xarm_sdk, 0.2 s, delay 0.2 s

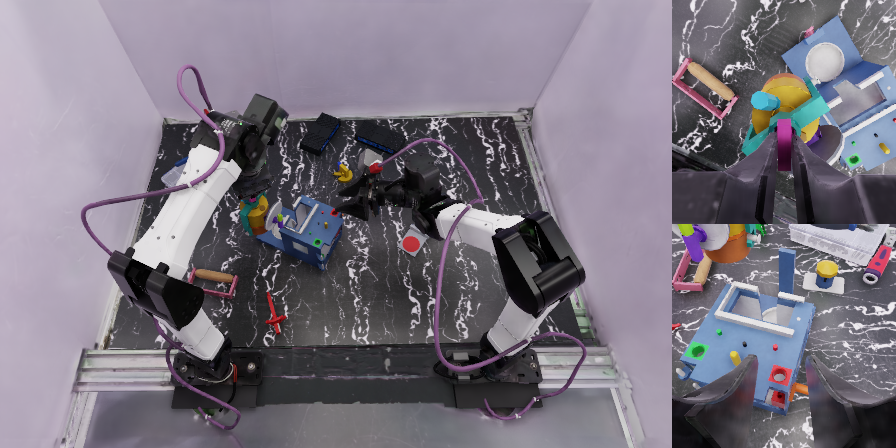R 336 25 181, 19 97 -14, 98 -19 2, 36. L 300 213 270, 43 28 -86, 48 -88 -5, 9. Camera -178 29 962, 50 1 -87, -1 -100 -1
right.set_servo_cartesian([336.3, 24.7, 180.8, 173.2, -81.7, 85.9])
right.set_gripper_position(355)
left.set_servo_cartesian([300.3, 213.1, 269.7, -176.7, -30.6, 26.9])
left.set_gripper_position(87)

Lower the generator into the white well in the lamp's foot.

right.set_servo_cartesian([327.3, 28.0, 174.4, 181.9, -81.8, 77.9])
right.set_gripper_position(361)
left.set_servo_cartesian([342.0, 189.9, 266.7, -180.1, -31.1, 26.4])
left.set_gripper_position(0)
